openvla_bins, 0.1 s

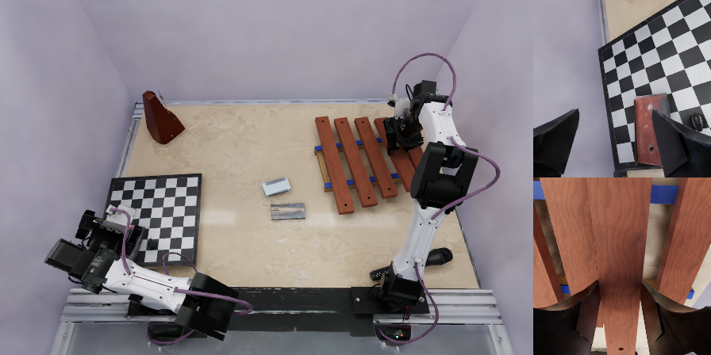R 422 -91 1051, -5 23 97, 98 -16 9, 46. L -418 128 878, -9 -59 80, 85 37 37, 86. Camera 963, -3 -51 -86

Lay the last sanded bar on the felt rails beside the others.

128 128 128 128 128 128 4 128 128 128 128 128 128 255
